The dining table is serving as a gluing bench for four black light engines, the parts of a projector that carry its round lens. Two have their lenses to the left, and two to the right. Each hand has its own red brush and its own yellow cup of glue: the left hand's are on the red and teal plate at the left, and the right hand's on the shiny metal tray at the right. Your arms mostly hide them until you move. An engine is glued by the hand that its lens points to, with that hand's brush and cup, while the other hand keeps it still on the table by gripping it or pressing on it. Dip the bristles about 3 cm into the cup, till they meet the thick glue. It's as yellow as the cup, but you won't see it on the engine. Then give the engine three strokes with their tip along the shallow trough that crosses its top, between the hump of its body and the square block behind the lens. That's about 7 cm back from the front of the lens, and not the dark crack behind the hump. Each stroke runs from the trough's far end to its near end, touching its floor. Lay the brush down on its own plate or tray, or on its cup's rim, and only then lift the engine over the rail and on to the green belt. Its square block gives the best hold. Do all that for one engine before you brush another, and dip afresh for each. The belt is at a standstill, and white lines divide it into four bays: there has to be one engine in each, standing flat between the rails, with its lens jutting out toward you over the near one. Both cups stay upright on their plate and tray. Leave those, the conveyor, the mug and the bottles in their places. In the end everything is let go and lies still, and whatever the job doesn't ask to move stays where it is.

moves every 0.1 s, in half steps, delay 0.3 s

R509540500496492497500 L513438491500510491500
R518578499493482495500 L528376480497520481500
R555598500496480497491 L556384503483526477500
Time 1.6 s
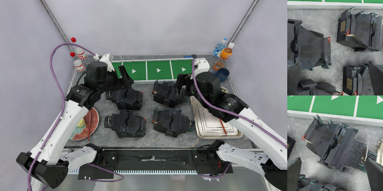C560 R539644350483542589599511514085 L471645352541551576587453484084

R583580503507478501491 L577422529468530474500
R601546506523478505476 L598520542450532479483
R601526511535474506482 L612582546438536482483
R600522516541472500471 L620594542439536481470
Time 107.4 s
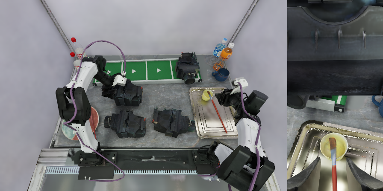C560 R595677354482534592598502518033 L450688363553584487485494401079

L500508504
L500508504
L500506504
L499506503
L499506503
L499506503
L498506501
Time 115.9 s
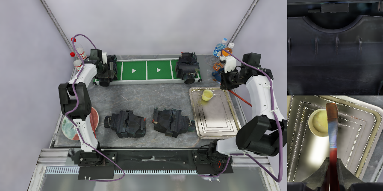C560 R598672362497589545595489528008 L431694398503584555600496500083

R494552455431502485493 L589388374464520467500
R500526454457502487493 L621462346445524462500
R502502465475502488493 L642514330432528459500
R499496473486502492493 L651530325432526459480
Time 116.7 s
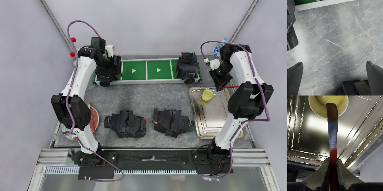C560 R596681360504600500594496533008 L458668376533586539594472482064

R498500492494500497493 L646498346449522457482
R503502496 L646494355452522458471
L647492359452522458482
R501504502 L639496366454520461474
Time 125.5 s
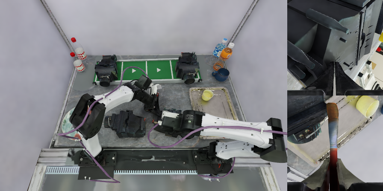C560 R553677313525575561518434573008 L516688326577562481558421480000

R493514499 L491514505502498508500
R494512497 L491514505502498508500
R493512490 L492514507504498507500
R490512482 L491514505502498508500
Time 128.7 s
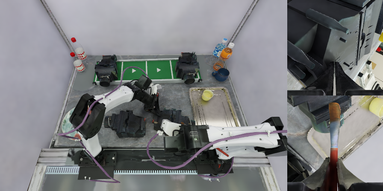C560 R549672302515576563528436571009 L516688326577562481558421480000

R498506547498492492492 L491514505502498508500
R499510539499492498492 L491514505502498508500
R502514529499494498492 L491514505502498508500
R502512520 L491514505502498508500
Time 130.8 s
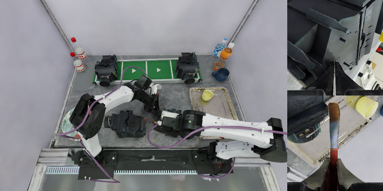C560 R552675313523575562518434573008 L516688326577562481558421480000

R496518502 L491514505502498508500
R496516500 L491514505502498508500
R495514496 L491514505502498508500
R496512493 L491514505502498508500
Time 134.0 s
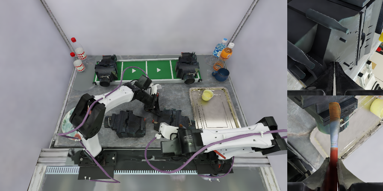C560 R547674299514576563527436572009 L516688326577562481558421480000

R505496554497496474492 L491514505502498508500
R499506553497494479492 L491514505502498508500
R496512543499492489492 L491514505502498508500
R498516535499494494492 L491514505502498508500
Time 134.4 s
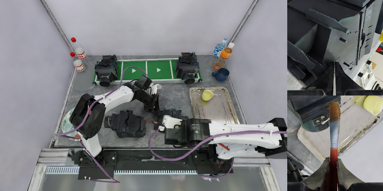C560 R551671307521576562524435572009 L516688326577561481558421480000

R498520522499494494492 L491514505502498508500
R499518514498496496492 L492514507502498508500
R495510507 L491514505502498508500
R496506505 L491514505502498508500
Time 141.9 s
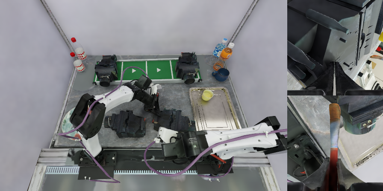C560 R542676291505586551533451580009 L516688326576561480558421480000

R570442626537498480492 L491422509505490509500
R584458621537502501492 L469402510513480516500
R599472615537506518492 L448382510522470524500
R612496605536510533492 L410362506536460528514
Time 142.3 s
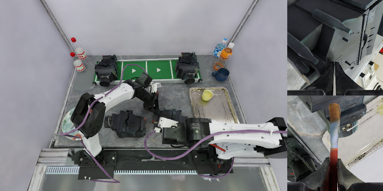C560 R544673302508586550534450580009 L514687329571568483565427480000

R611514595534510541492 L385348506546452530509
R602530595537510543492 L358380507548448529524
R593542595541510546492 L339422510548446529514
R595534599545516541492 L329466511544446531515
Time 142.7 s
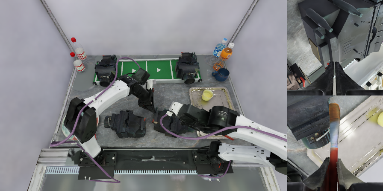C560 R554672315489581558554456572009 L502677331558582502580444479011

R596518598548518538492 L326490510540446533500
R595506596546518534492 L331486516546450530500
R595508592543518533492 L337478522551454527500
R592514586537518535492 L340474528555456527500
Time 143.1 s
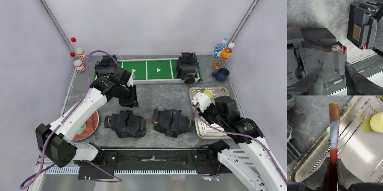C560 R569677329478563574578466553009 L475671332535587534593466491027

R592522582531520536492 L345472537560458527500
R590534574523522538492 L351474544562462526500
R590544565517528541492 L354476550563464525500
R575554546509528534492 L367480549564470522500
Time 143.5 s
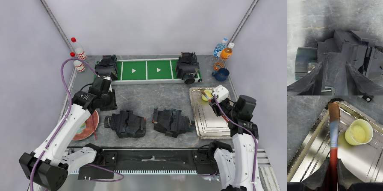C560 R582678343473543586589477539009 L447674333507583555599486509027

R563562532502530529492 L380480551562476518500
R547558515500526516492 L408488548555486513500
R542560507498524508492 L429492550548494508500
R539558497492524502492 L462486548540502503500
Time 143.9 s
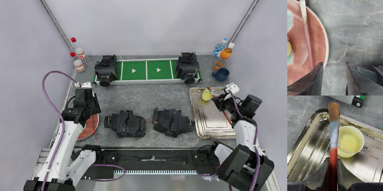C560 R590686352469533589594497534009 L422681334481572567596499529027

R538554491490524499492 L483478548536508499500
R537540489489526497492 L504460550535510497500
R536536487487526498492 L514454547534512495500
R535536485486526499492 L520454541531510494500
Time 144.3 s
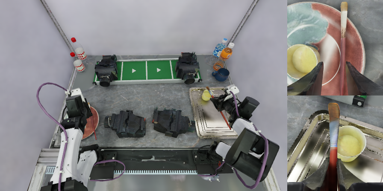C560 R590691354467529590594501534009 L409688333469566568593504537027

R534538484486526499492 L521456539528510494500
R534540484484526500492 L521456534527508492500
R533540482484526500492 L521456534527508492500
R534536484484524500492 L519460531526508493500
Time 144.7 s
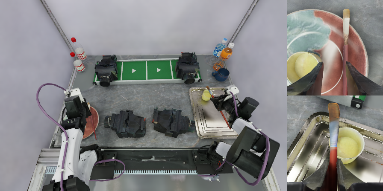C560 R591690355467527591594500534009 L408688335470564571593504536027

R533528489487522498492 L515466524519504494500
R527520495489518497492 L511478517513502495500
R519514497493512495492 L507490508504500495500
R513508500495508496492 L502496504
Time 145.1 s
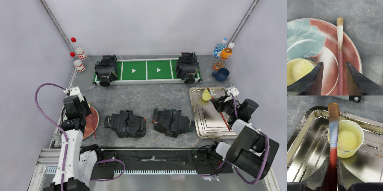C560 R593693353472530591596502529008 L410683338473557577594500533027

R507502501498506496492
R505498502
R501496502
R498496501 L498496501
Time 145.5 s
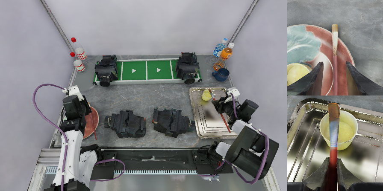C560 R595696352477534591597503524008 L411683339474556579594497533027

R496498502 L498496501
R496498502 L498494501
R496498502 L497494499
hold
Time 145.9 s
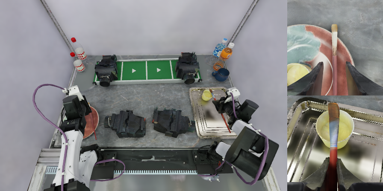C560 R595696352478535591597502522008 L411682339474556579594497533027

hold
L501504497
L501504497
R499498503504498498492 L501504497
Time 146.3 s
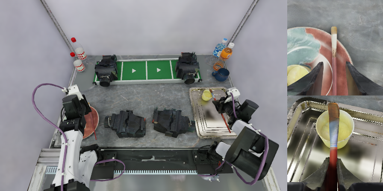C560 R595696352478535591597502522008 L411681340474555579594497533027

R500498504507496496492 L501504497
R502510504508498498492
R502520504
R499526503
R503520505
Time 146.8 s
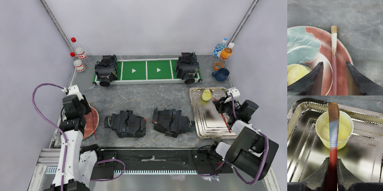C560 R595695353479533592597500523008 L411682339474555579594497533027

R503514505503498501492
R502516504
R501516502
R500514500499498503492
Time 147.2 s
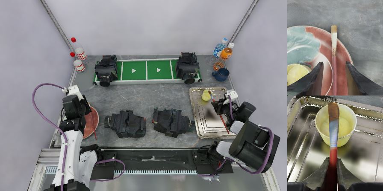C560 R595700353478533592597500523008 L411682339474556579594497533027

R501506502
hold
R503500501500498500514
R503500501500498500512
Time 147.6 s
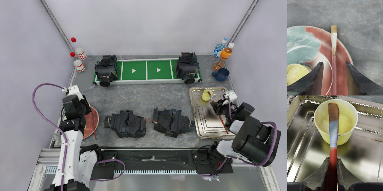C560 R595702353477533592597501523008 L411682339474556579594497533027

R502500499501500502510
R503502501
hold
hold
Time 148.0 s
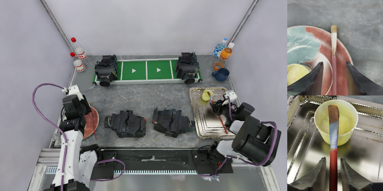C560 R595702352477533592597501524019 L411682339474556579594497533027

R499502498496500502500
R498504496493500504500
R501486502491500505500
R504464507491498505500
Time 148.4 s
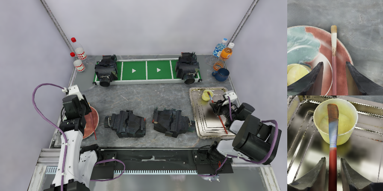C560 R595703353477533592597502524019 L411682339474556579594497533027

R501426506494494501500
R493400499494488497500
R467394472485474490500
R444400446477462483500
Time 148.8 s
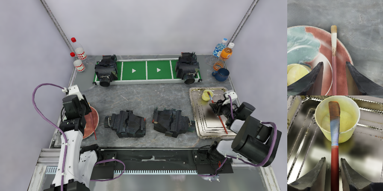C560 R596699353476535591597505524019 L411682339474556579594497533027

R412426418466446475515
R385450394458436468515
R357474375453428464528
R349480364454426457518
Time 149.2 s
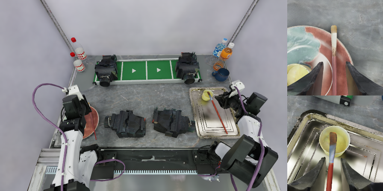C560 R594679352471538588593492535023 L411682339474556579594497533027

R355480358460428451529
R367480360463434449518
R379496370466436455529
R389512380465442457518
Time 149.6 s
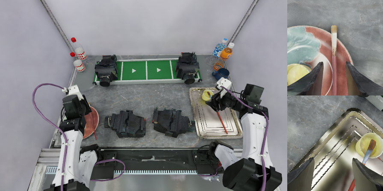C560 R571671338449556565570484569055 L411682339474556579594497533027

R423542408470460466512
R446558434476476472500
R478560469485496481500
R491566487490506485500
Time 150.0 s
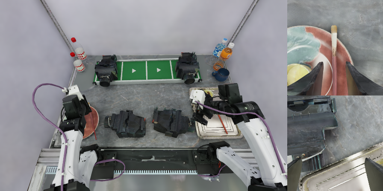C560 R548670318439572533531483594083 L411682339474556579594497533027

R496552497496508488500
R496534502501506493500
R499518503502504495500
R502512504503504496500
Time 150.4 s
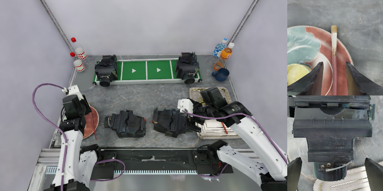C560 R544679314443579524526489596083 L411682339474556579594497533027

R504508500
R505510497500502496500
R507510496499502494500
R506510494499502494500
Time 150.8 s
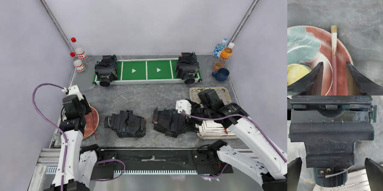C560 R543681315443578526527488595083 L411682339474556579594497533027

R504508495
R504506495
R504502498
hold
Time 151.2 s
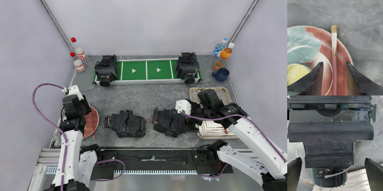C560 R544681315445579526527488595083 L411682339474556579594497533027

hold
hold
hold
hold
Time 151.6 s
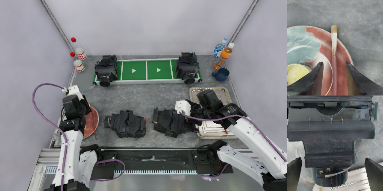C560 R544682315446580527528487595083 L411682339474556579594497533027

R500506496
R500510491495500498500
R499516489492498498500
R498518492491498496500
R498526496487498493500
R499532498484498491500
R499536503483500489500 L500502500
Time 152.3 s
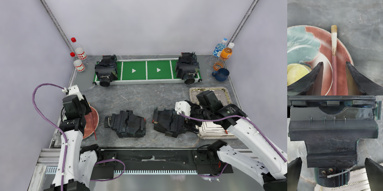C560 R544683314446580525528488595083 L411682339474556579594497533027

R500540504483500489500 L500504500
R500542504484500491500 L498514501
R500544504486500492500 L499522503503500501500
R499544507494500497500 L498536505
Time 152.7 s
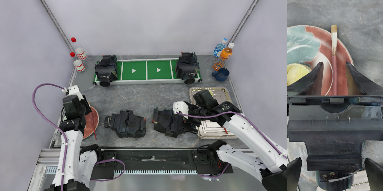C560 R544688313450585518527495596083 L411682339474556579594497533027

R498544508 L499544507508502502500
R495554507501500502500 L497546511508500502500
R495560507503500501500 L496542514511502503500
R494564506501498502500 L498526517510502501500
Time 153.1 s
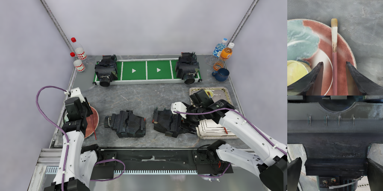C560 R544691313452586515527498596083 L411690338475558577594497533027

R494566506 L496516518510502501500
R494566506496496497500 L496498518510502501500
R494564506494496497500 L498492517510502501500
R500500500500500500500 L500500500500500500500
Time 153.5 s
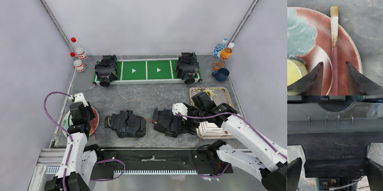C560 R544691313449584520529494596083 L411699337475559577594497533027

R500500500500500500500 L500500500
R500488500
R500490500
R497480504
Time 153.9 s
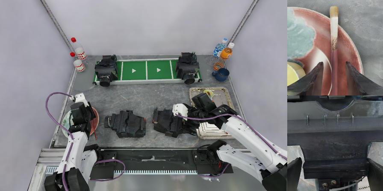C560 R545692313450584521529494596083 L411700338475559577594497533027

R492466511501496502500
R492470515497496499500
R491476516495494498500
R494488510495494498500
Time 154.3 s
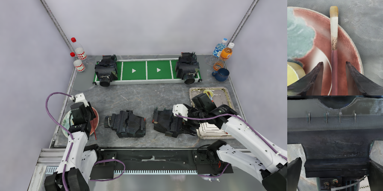C560 R545692312451585519529495596083 L411700338475559577594497533027

R497492506496494500500
R496486505
R493484508502494504500
R493484508
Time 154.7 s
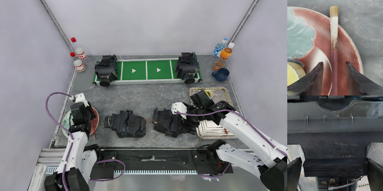C560 R545692313453587516528498596083 L411700338475559577594497533027

R493484508
R493484508
R493484508
R495488507
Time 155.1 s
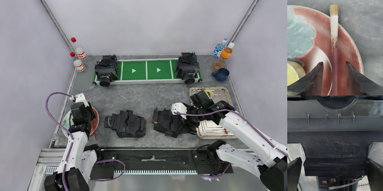C560 R545692313453587515527498596083 L411700338475559577594497533027

R497494504
R498498501
hold
hold
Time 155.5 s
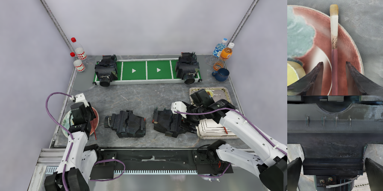C560 R544690314451586515526497597083 L411700338475559577594497533027

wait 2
R500504500497502499500
R500508500496502497500
R500518500491502496500
R501526502487504493500
R501532502487504493500
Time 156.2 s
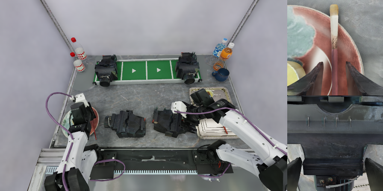C560 R544690314451586514525498597083 L411700338475559577594497533027

R499532503491504496500
R499532503500504500500
R497534504506504503500
R499538498510504506500
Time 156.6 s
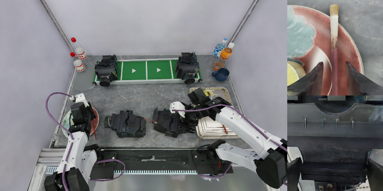C560 R544694314455589508525504597083 L411700338475559577594497533027

R500538496513504507500
R499524498513504507500
R497518499510504506500
R498514501506504503500
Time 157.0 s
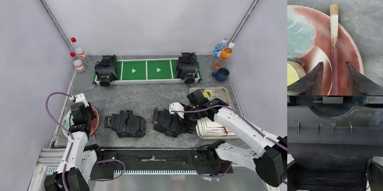C560 R544698314453588511525502597084 L411700338475559577594497533027

R501516497
R502516495
R502516495
R503512496
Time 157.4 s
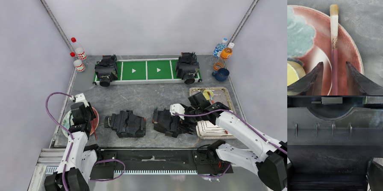C560 R543698315451586515526498597084 L411700338475559577594497533027

R504508498
R502502499
hold
hold
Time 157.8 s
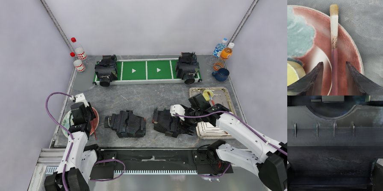C560 R544699314450585516528498596084 L411700338475559577594497533027

hold
R504502498
hold
hold
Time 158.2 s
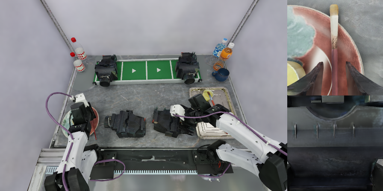C560 R543700314450585516528498596084 L411700338475559577594497533027

hold
R500508500
R499514503
R499520503
R497524504
R496526505
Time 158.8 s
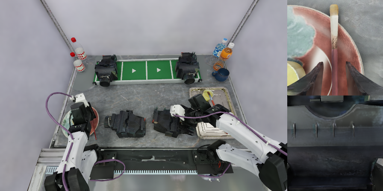C560 R544700314451586516528498596084 L411700338475559577594497533027

R495528503
R494522506
R494516506
R496510505
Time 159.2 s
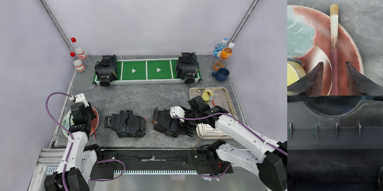C560 R544704313451586516528498596084 L411700338475559577594497533027

R496508505
R496506502
R496506502
R498506501
